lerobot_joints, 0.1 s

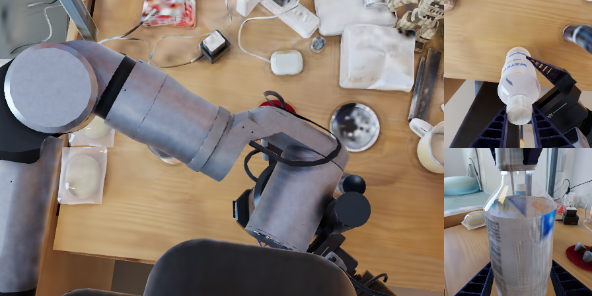R joints 24 -39 28 -101 31 -41 -53, 203 -72 97, 56 83 -7, 83 -56 0, 61. L joints -108 24 -82 -108 97 76 -29, 202 -72 204, 0 0 -100, 17 -99 0, 28. Camera 144 0 1119, 16 2 -99, 13 -99 0
{"right_j1.pos": 24.4, "right_j2.pos": -38.9, "right_j3.pos": 28.3, "right_j4.pos": -101.5, "right_j5.pos": 30.7, "right_j6.pos": -40.6, "right_j7.pos": -53.1, "right_grip.pos": 59, "left_j1.pos": -108.3, "left_j2.pos": 23.9, "left_j3.pos": -81.8, "left_j4.pos": -108.3, "left_j5.pos": 97.3, "left_j6.pos": 75.9, "left_j7.pos": -28.6, "left_grip.pos": 27}

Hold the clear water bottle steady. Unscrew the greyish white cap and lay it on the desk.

{"right_j1.pos": 24.4, "right_j2.pos": -38.9, "right_j3.pos": 28.3, "right_j4.pos": -101.4, "right_j5.pos": 30.7, "right_j6.pos": -40.6, "right_j7.pos": -53.1, "right_grip.pos": 19, "left_j1.pos": -109.1, "left_j2.pos": 25.3, "left_j3.pos": -82.6, "left_j4.pos": -110.3, "left_j5.pos": 97.3, "left_j6.pos": 73.8, "left_j7.pos": -55.3, "left_grip.pos": 0}
